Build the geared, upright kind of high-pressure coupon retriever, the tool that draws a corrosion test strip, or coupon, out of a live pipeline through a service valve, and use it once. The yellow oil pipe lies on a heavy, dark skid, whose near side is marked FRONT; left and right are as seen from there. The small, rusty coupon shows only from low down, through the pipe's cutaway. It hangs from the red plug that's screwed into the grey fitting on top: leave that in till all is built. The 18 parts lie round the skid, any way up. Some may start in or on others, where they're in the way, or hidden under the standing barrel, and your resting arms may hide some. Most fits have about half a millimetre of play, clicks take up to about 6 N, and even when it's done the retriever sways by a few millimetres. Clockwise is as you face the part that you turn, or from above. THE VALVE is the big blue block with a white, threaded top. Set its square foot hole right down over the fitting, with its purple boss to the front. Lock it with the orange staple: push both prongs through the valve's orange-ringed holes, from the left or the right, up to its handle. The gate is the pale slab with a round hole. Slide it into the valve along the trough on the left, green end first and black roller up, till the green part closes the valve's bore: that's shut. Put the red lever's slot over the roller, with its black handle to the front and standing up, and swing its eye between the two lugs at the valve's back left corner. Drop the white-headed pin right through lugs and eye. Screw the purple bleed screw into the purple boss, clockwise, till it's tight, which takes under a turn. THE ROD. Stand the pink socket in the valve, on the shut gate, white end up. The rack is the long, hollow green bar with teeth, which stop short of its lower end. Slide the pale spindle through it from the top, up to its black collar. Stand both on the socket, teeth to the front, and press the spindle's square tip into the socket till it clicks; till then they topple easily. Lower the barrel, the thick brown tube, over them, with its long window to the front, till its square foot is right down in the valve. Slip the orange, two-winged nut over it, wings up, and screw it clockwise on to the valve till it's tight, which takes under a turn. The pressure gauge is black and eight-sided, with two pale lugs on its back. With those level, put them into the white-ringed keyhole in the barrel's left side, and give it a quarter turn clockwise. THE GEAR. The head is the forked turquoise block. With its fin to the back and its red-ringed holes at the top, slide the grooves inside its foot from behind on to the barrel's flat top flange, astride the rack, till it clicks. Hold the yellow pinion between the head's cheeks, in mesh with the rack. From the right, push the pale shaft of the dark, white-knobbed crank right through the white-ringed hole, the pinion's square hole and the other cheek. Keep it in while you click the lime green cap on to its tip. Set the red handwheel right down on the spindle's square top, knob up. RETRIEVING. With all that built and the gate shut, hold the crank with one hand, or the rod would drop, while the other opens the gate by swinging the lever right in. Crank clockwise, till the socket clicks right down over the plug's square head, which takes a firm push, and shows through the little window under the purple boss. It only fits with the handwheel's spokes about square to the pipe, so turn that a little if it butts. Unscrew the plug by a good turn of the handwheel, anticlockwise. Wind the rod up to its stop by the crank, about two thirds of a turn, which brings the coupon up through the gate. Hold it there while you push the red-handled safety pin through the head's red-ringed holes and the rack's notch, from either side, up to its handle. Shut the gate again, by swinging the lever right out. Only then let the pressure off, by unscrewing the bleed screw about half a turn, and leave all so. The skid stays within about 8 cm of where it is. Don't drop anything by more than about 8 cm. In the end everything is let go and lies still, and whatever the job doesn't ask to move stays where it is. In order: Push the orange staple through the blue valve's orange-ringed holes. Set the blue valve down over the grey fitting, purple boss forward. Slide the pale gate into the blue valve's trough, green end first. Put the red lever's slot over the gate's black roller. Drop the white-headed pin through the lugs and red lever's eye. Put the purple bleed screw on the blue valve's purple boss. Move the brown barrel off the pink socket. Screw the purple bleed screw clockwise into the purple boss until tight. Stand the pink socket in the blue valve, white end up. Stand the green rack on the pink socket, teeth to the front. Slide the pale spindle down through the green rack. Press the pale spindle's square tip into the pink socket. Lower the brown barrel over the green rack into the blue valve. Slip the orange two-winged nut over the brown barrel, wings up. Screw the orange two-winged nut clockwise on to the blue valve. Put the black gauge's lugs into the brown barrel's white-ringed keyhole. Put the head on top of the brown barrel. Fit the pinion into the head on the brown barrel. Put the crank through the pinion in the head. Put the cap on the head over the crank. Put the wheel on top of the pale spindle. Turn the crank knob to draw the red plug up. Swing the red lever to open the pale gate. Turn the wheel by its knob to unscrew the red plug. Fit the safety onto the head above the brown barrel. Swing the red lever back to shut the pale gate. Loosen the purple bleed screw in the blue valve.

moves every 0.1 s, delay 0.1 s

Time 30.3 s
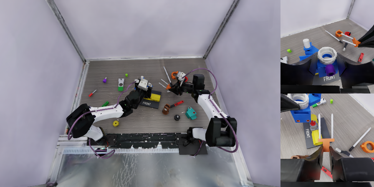C560 R542700372418533547549498587017 L506688374549506587587497451054

L503483503516499490490
L503484502516499490490
L504487501515499491490
L504490501514499492490
L504494500512500494490
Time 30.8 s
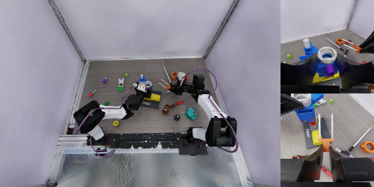C560 R542700372418533547549498587017 L506687376545489588589496454054

L503497499509501496490
L503501498507501498490
L503502497505501499490
L504502497504502500490
L504505497503502501490
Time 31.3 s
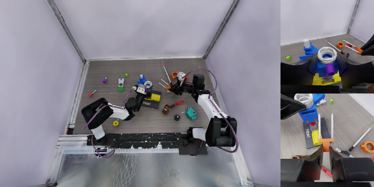C560 R542700372418533547549498587017 L506688377543480588589494456054

L505505497502502501490
L505508497502502502490
L505510497501503503490
L505508497501503503490
L505504497501503503490
